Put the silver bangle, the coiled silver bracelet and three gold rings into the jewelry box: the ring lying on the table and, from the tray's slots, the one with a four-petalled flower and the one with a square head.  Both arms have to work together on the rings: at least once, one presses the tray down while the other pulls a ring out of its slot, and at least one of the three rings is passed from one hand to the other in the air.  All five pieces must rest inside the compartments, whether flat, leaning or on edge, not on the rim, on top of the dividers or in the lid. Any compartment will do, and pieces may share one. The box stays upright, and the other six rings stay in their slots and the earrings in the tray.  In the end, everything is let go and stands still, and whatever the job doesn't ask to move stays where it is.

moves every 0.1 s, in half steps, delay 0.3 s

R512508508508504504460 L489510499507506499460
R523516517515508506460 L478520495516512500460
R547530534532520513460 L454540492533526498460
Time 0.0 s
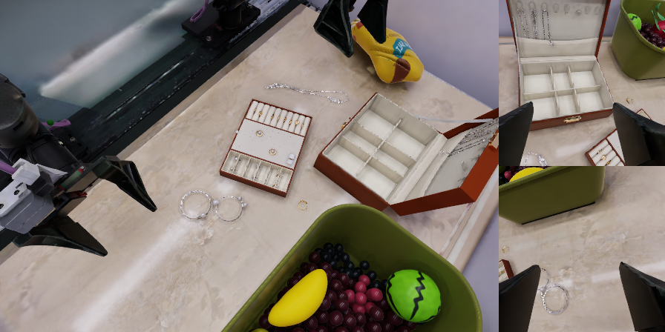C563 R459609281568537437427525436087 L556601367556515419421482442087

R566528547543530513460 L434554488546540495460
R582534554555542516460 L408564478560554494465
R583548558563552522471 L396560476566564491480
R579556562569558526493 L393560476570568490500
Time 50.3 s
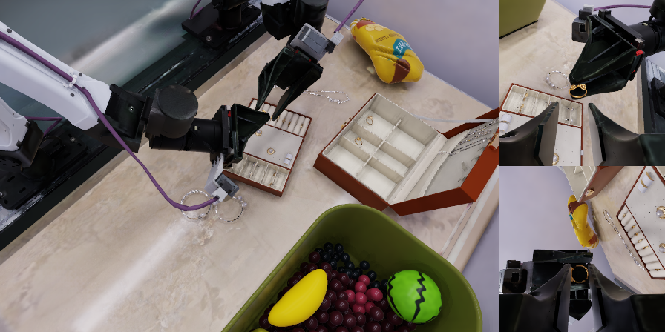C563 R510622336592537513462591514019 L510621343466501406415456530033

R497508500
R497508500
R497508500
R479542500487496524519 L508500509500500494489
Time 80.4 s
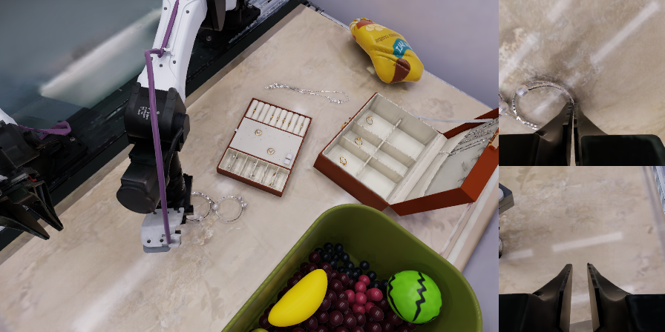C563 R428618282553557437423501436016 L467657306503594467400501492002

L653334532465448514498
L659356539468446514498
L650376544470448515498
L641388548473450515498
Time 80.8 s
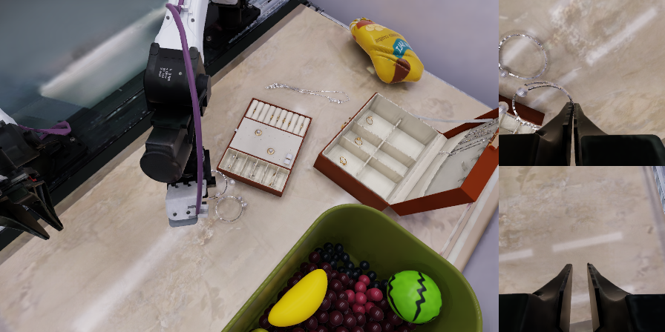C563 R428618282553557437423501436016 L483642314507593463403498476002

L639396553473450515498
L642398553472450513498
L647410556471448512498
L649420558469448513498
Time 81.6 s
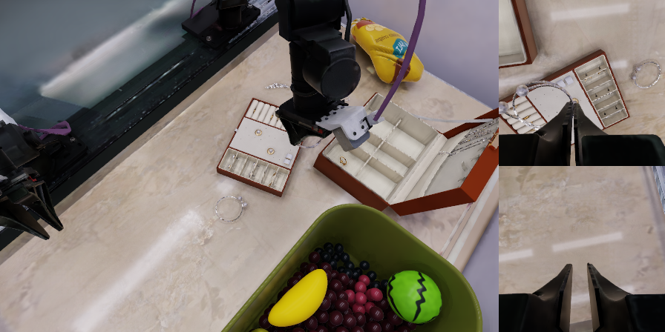C563 R428618282553557437423501436016 L532630333519590462432484428003

L642462547464452504498
L645466545466452503498
L629470538470458502498
L613478528473464502498
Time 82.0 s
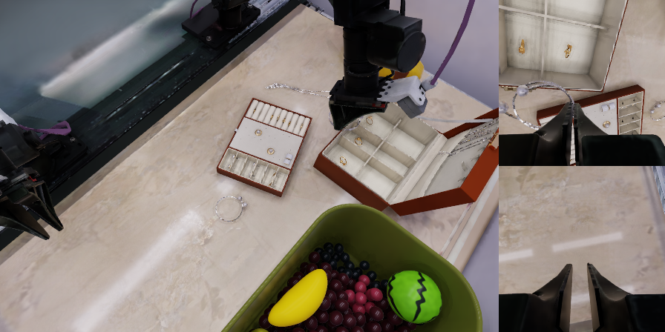C563 R428618282553557437423501436016 L555633345525589462456476413003

L578480512477476501498
L557468499479484497498
L535450486479492494498
L526442481481498490498
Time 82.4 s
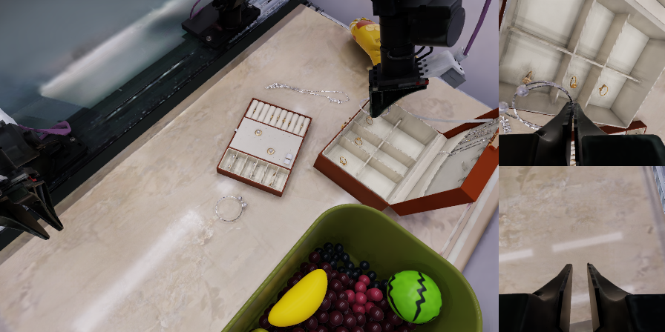C563 R428618282553557437423501436016 L573637354531588463479469407003

L520444480484500490498
L519444482484500490498
L517444483484500490498
L517444483484500490498
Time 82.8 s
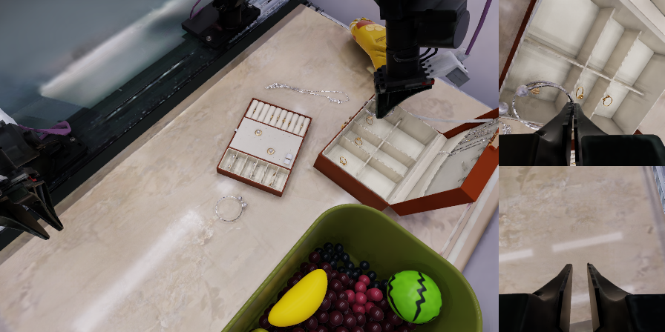C563 R428618282553557437423501436016 L575638354531587463482467407002

L517448486487500490498
L513454491489500491498
L510462497492500494498
L503472500496500495498
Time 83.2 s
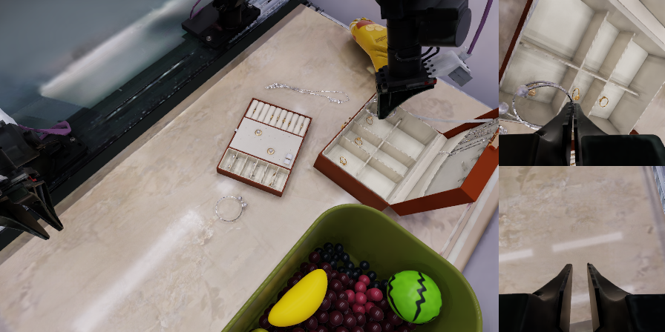C563 R428618282553557437423501436016 L576636352532586460481464409002

L500478503
L498484501
L497494503
L497502503
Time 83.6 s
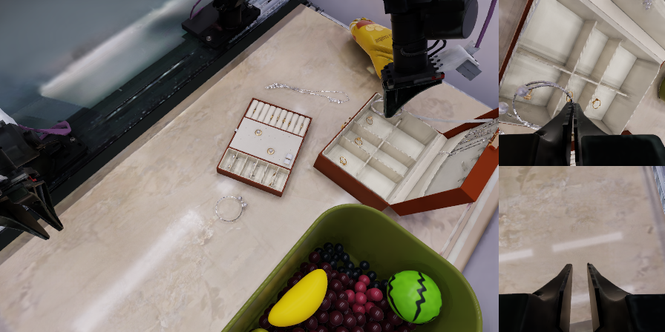C563 R428618282553557437423501436016 L578632351534584457481462410002

L497508503
L497508503
L497508503
L497508503
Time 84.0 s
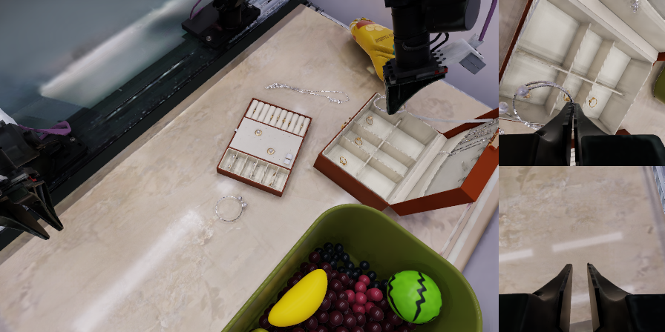C563 R428618282553557437423501436016 L577630351535583456480461410002

L497508503
L498508501
L498506501
L498506501
L500506500
L500504500
L500504500
L503510500501494502498
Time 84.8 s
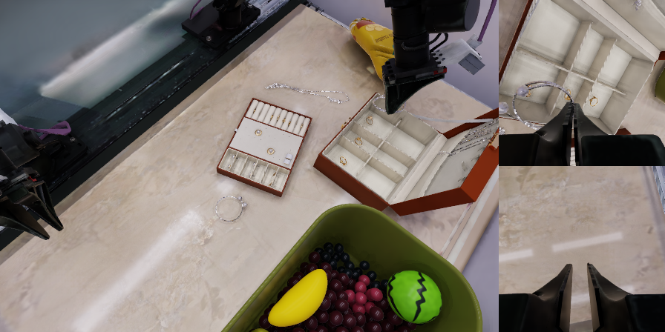C563 R428618282553557437423501436016 L577631352534583457480461410002

L504514499500488503498
L504518499501482504498
L506522500501476504498
L506528500501474504498
L504532499501474507498
L503546497504480507498
L500560497506486510498
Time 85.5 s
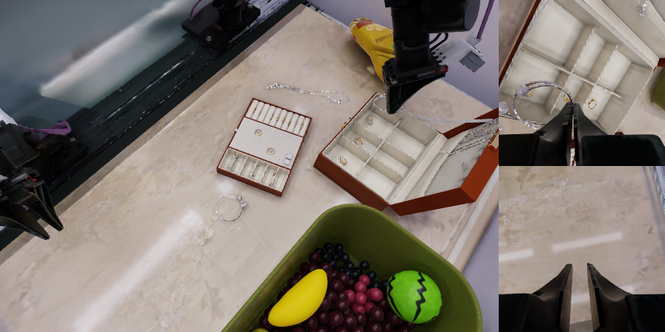C563 R428618282553557437423501436016 L578631352537584459489461409003

L497574497509492511498
L497584497510496512498
L497580497511498509498
L496572495511498509498
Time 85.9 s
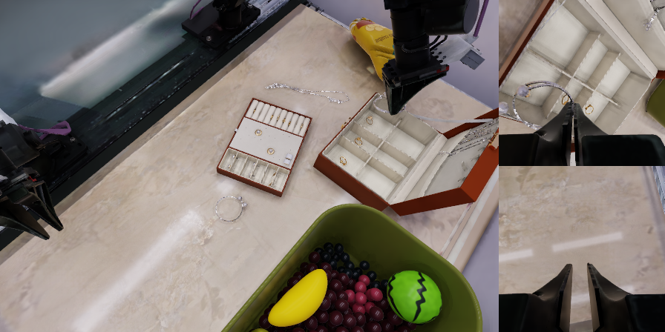C563 R428618282553557437423501436016 L579634352538585463497461408003

L498564494508498506498
L498558494508498506498
L498542494505498503498
L500530494
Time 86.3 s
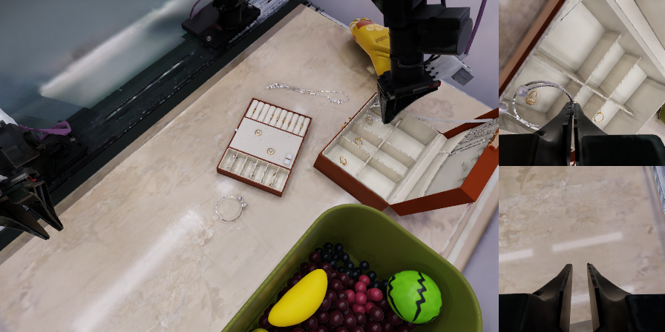C563 R428618282553557437423501436016 L579642353534588467499465406003

L500522494
L499520493
L500520494
L499520493
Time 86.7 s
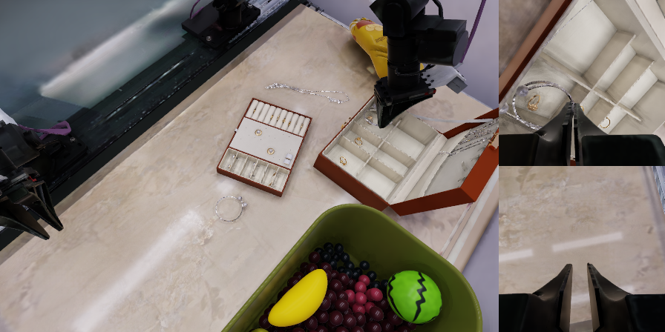C563 R428618282553557437423501436016 L578645353532589468500467406003

L500520494
L497518497
L500510500
hold
hold
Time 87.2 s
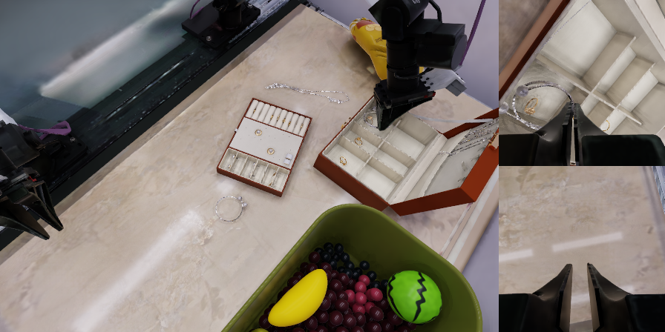C563 R428618282553557437423501436016 L578647352533589469500467406003

hold
L498490501497500500514
L498482501496500498510
L496456501492500494508
L492430499489500491500
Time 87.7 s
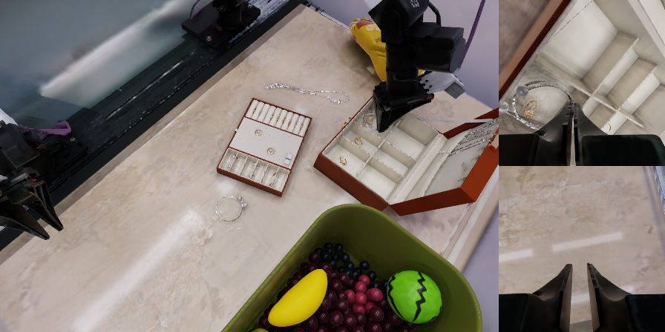C563 R428618282553557437423501436016 L579647352533589469500467405003

L459416485491518487500
L426404468496534483500
L382412448502554480500
L355430437509568482500
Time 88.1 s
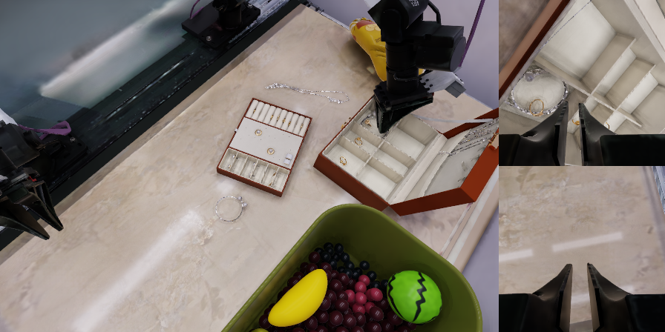C563 R428618282553557437423501436016 L579644351534588468500466406012

L340450441515574484500
L342462450518574484500
L346464455520574483500
L352456452517574480500
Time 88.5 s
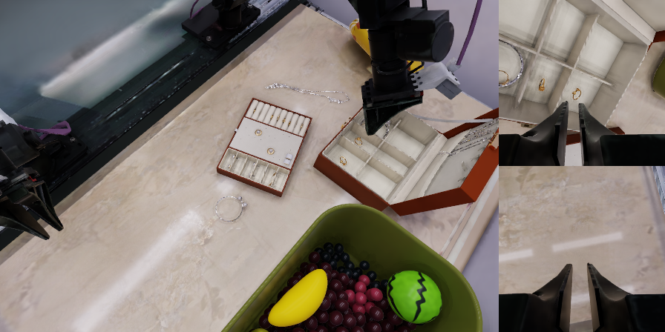C563 R428618282553557437423501436016 L560633338532585457470466411012

L357452446512574477500
L360456440509574477500
L360478443510574478500
L363498443513574478500
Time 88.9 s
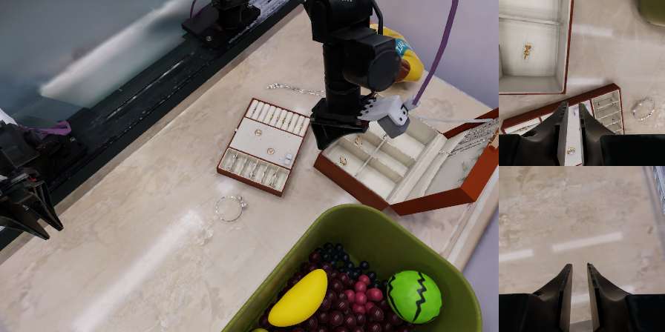C563 R428618282553557437423501436016 L535631328521587454437476426012

L364518445515574477500
L364526445517574477500
L365528446515576477500
L367526445513578476500
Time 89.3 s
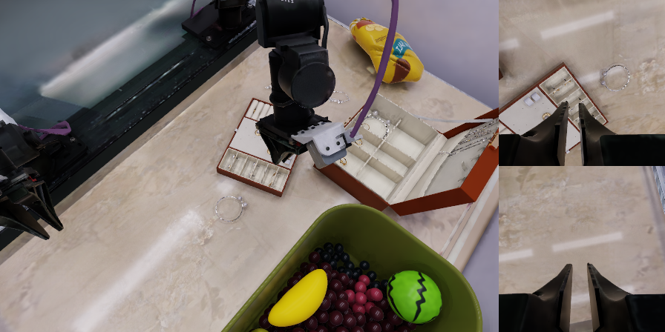C563 R428618282553557437423501436016 L512628316512586450413485454012

L402552465519560482500
L435580482525540486500
L477588504528522492500
L503584516526510494500
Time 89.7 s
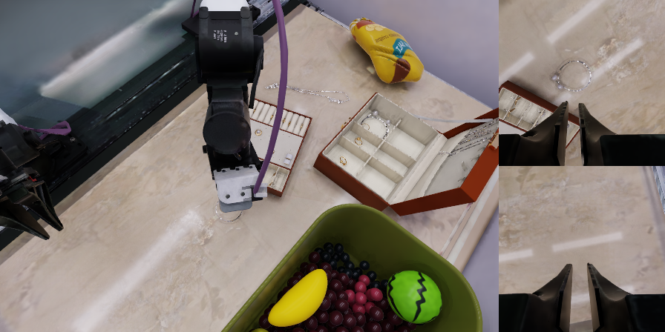C563 R428618282553557437423501436016 L489633304502587450401496488012

L514546520517506496500
L513508510509504498500
L512488505
L511486504
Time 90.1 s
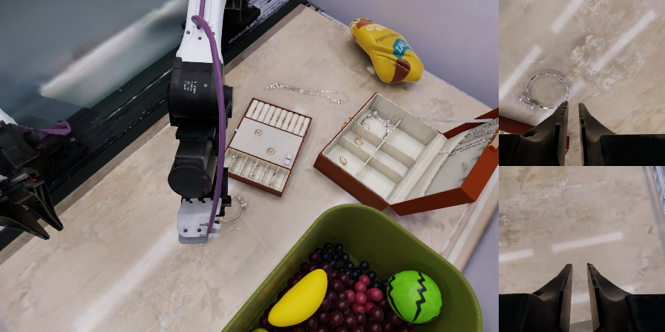C563 R428618282553557437423501436016 L484648304501592462400499496012

L512496508
L512498511
L511496507
L508498504
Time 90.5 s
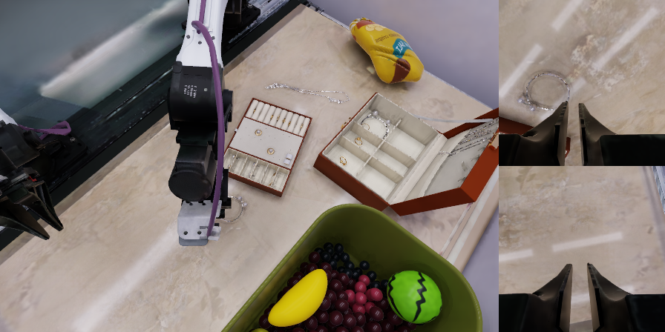C563 R428618282553557437423501436016 L484647304501592461400500497012

L504498502
hold
L496504501
L496502501
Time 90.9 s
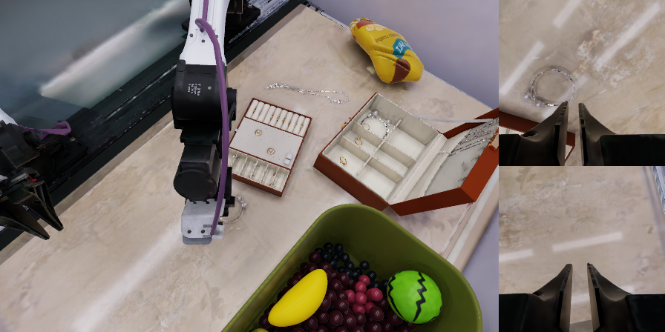C563 R428618282553557437423501436016 L486646304501593462400500497012

L496502501
L496502501
L497502500
L497502500
L497502500
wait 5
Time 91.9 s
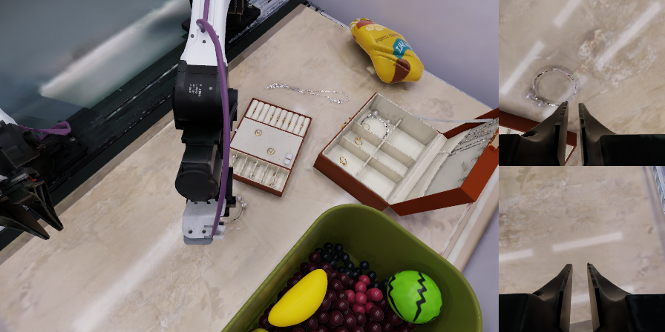C563 R428618282553557437423501436016 L486647305501593463400501497012

L495514497500500500512
L490530495503502500512
L490542495506502500509
L495546494
L493542495503500500500
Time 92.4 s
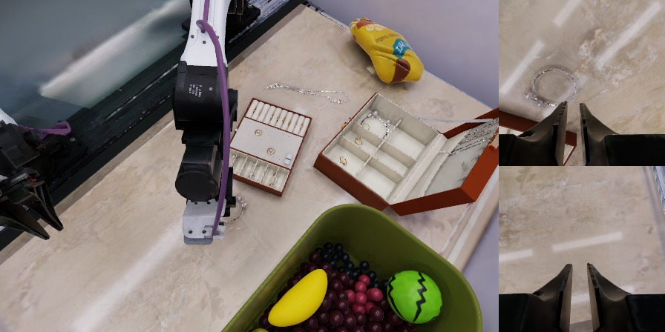C563 R428618282553557437423501436016 L486648305501593464400501497023

L495532494503500500500
L495526494
L495530497503500500500
L496524501
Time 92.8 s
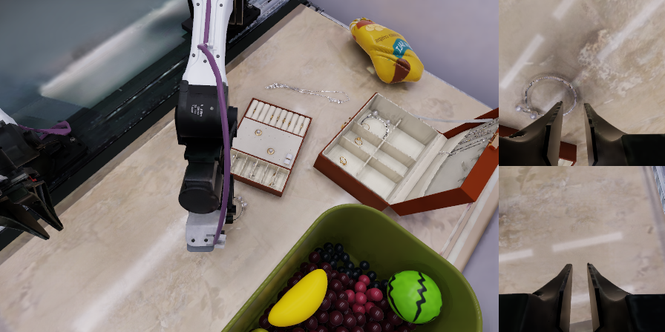C563 R428618282553557437423501436016 L486654305502594467400501498023

L496522501503500500500
L496522501
L496522501
L494522502
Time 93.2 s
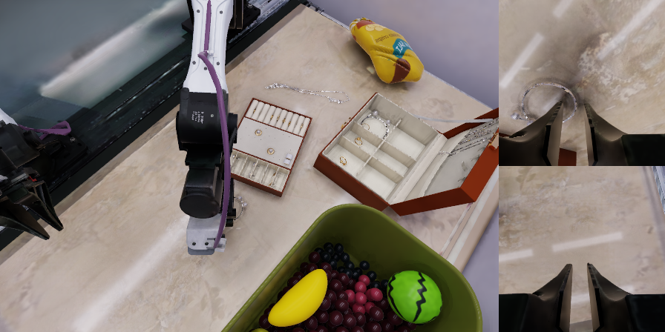C563 R428618282553557437423501436016 L486657305502595468400501498023

L494520502
L494522502
L494520502
L496520501
L496520501
L496520501
L496520501
L496520501
L496520501
L496520501
L496520501503500500476
L496520501503500500476
L500520503503500497485
L508518506
L505518506
L505518506
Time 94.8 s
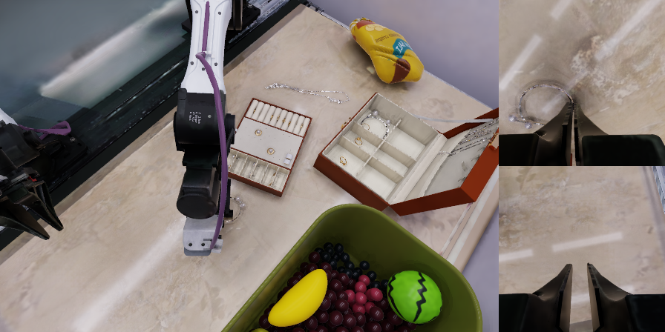C563 R428618282553557437423501436016 L484657304500595468400499498003

L505520506
L505520506
L508508504502498499498
L511496504
L511474504496498498498
L511450504492498499498
L511418504486498499498
L512386505480498498498
L545358517477480504498
L579330522471462509498
L617314527466442513498
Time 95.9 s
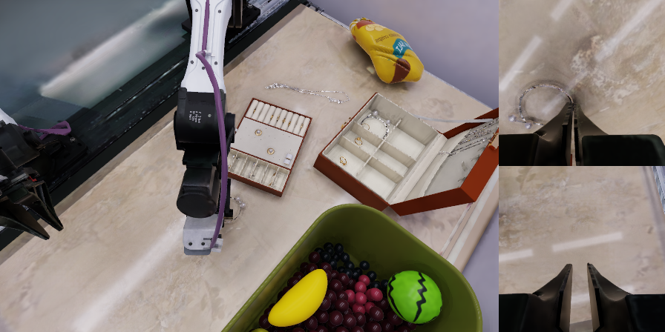C563 R428618282553557437423501436016 L484657305500595467400499498003

L651314527463424515498
L665334533465416517498
L660358543469414519498
L652380549467414520498
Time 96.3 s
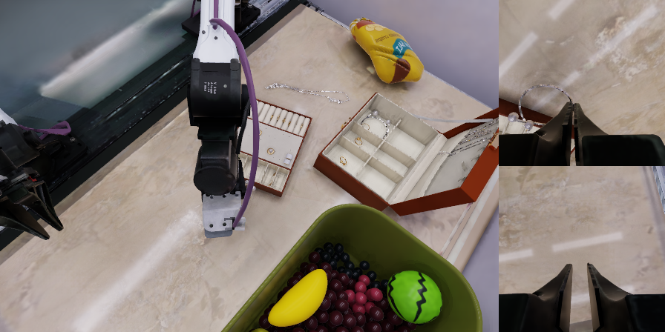C563 R428618282553557437423501436016 L496643309504593462402495478003

L648390550464414520498
L648398550459414516498
L652398547452412515498
L653406541449412511498
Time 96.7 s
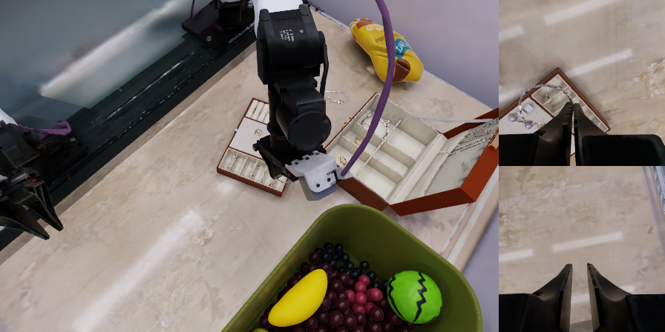C563 R428618282553557437423501436016 L521634317513590459421484440003

L653410538448412510498
L628434528457426508498
L603456520467440507498
L560472509479464502498
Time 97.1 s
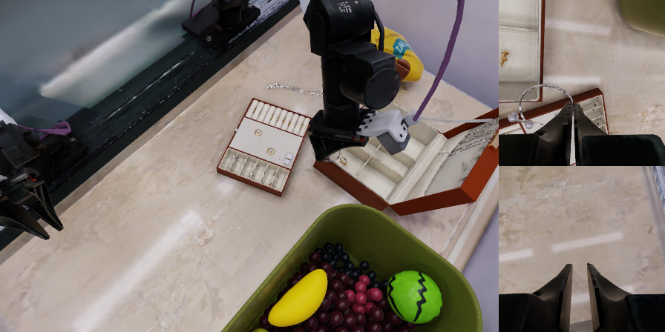C563 R428618282553557437423501436016 L544632325524587456456470416003

L531484500487480500498
L512488498492490499498
L507486502496494498498
L507478505495496497498
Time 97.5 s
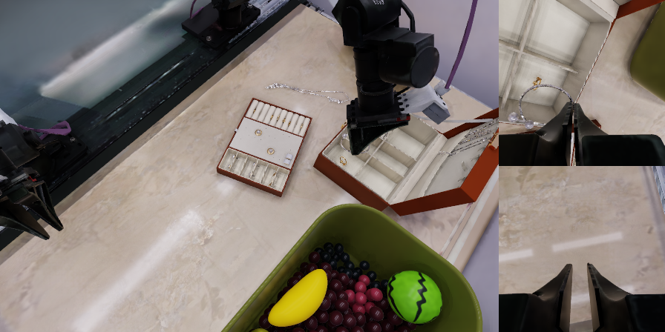C563 R428618282553557437423501436016 L557633328531584455479460411003

L505466503493496495498
L507464505493496495498
L507464505493496495498
L505466506493498495498
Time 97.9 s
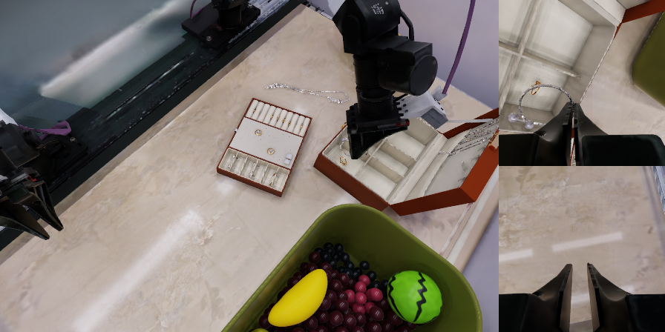C563 R428618282553557437423501436016 L557636328531584456480461410003

L504464505495498494498
L504462502495498494498
L504460499495500494498
L506470500496500495498
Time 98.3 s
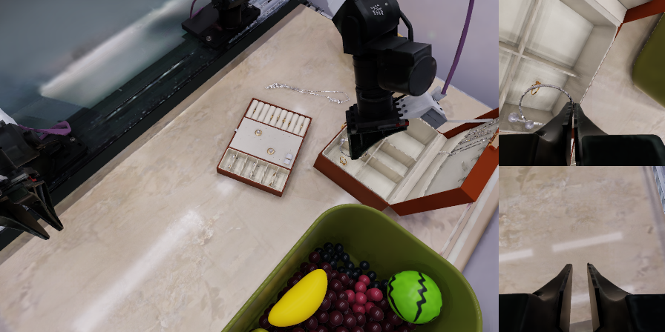C563 R428618282553557437423501436016 L557637328530585457481461410003

L504486499
hold
hold
hold
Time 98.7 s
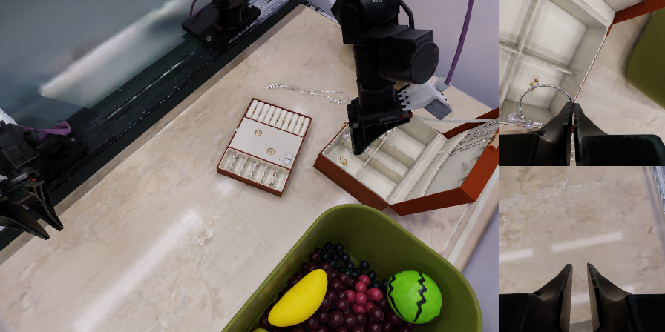C563 R428618282553557437423501436016 L557631328533583454481458411003

hold
hold
L500506500
L500508500
L498510501
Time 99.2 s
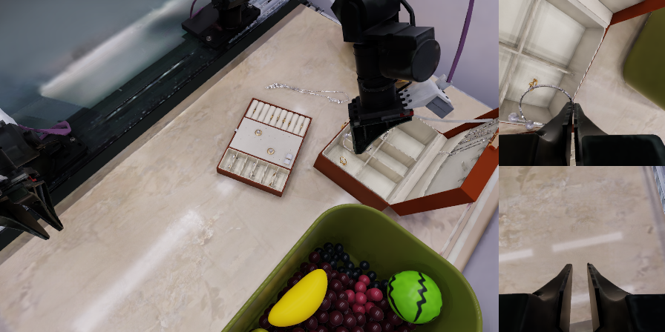C563 R428618282553557437423501436016 L557630328533582454480458411003

L500510500
L500510500
L500510500
L501524502503500503498
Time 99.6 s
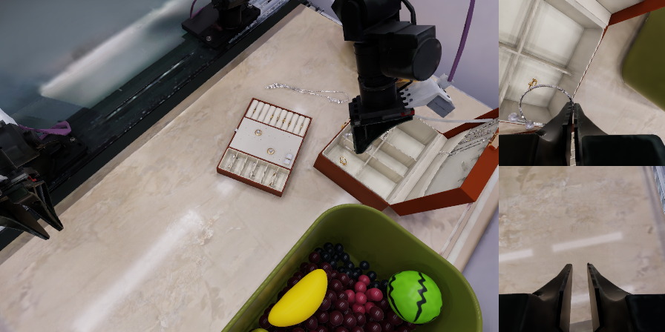C563 R428618282553557437423501436016 L557630328533582454480458411003

L503538500505500503498
L503552500508500506498
L503562500511500507498
L503562500509500508498
L503556500508500506498
L504550499507500505498
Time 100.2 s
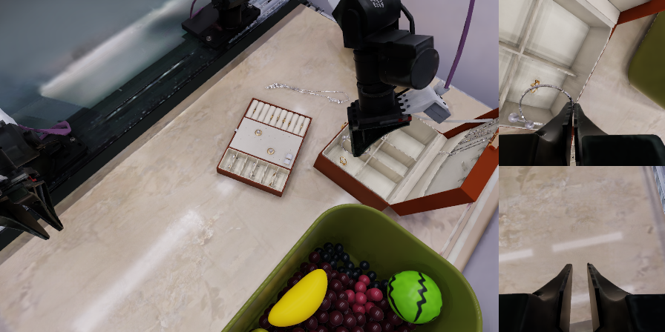C563 R428618282553557437423501436016 L557636328531585457482461410003

L505546496505500503498
L505540496505500503498
L505536496
L506520495
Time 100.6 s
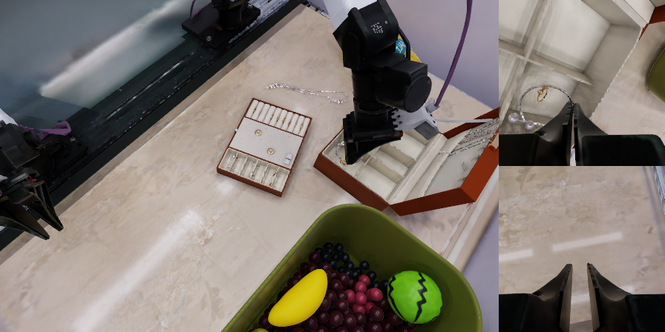C563 R428618282553557437423501436016 L557645329528588462483466408003

L505508496
L506502495
L506502495
L505502496
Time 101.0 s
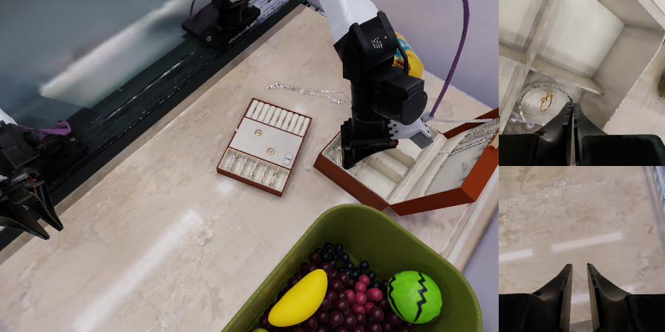C563 R428618282553557437423501436016 L557649329526590464483468407003

L505502496
L506502498
L503504500
L501504502
L500506503
L498506504
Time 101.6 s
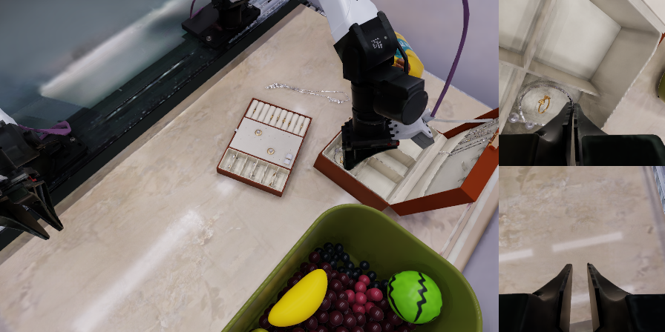C563 R428618282553557437423501436016 L557649328527589463483466407003

L498506504
L498506504
L500498506501500502514
L498488504500500500510
L498464504496500498508
L498440504490500495500
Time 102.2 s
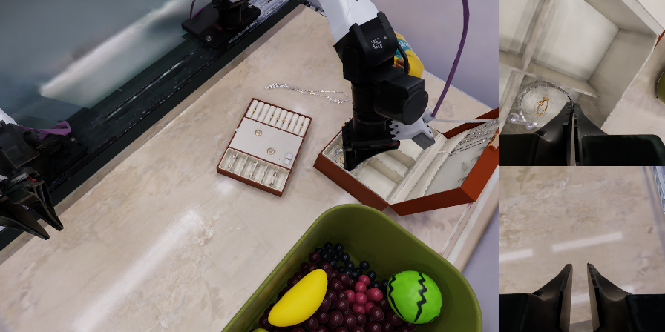C563 R428618282553557437423501436016 L558649328528589462483466408003

L497412515488504489500
L496382527486508483500
L496352551490524467500
L499334569494538453500
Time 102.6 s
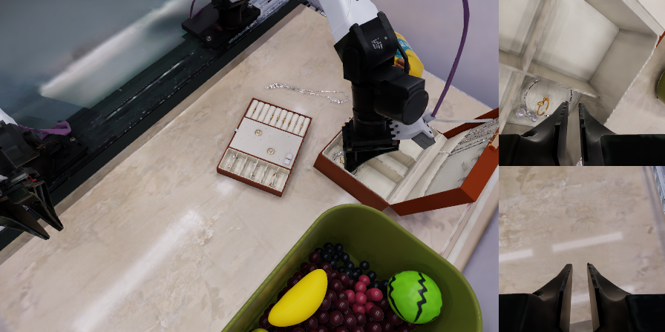C563 R428618282553557437423501436016 L558648328528588462483466408012

L497346592501550442500
L499364603505556435500
L500400608507558431500
L503426605507560428500
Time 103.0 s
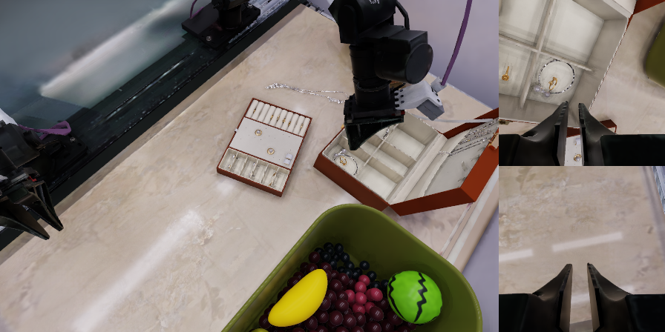C563 R428618282553557437423501436016 L557629337536582455465467412012

L503454587506558432500
L506464569503554435500
L507482536501540455500
L503498513501530476500
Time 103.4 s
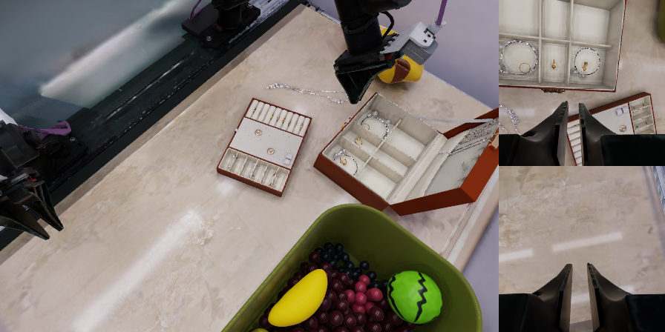C563 R428618282553557437423501436016 L556620355545573449436487424012

L502494493498518488500
L497494490495512494500
L494496490495510497500
L492498491494508500500
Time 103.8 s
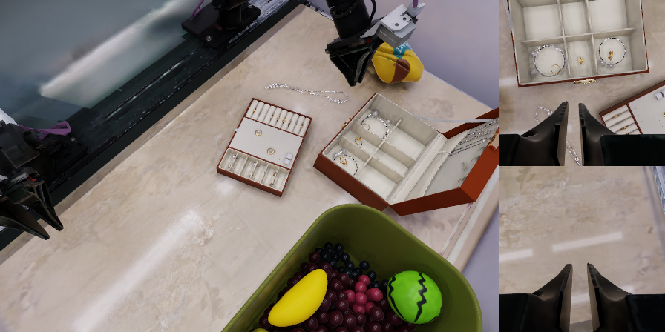C563 R428618282553557437423501436016 L557620361549567445425501434012

L491498492496506501500
L491498492494506502500
L492498494496504501500
L493498495
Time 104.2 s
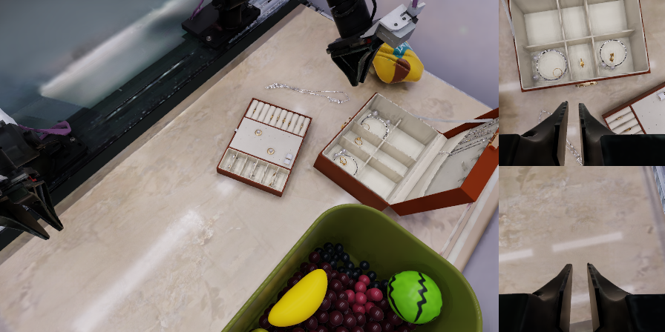C563 R428618282553557437423501436016 L558620361549567444424502436012

L496494498
L499492498
L497492500
L498492501
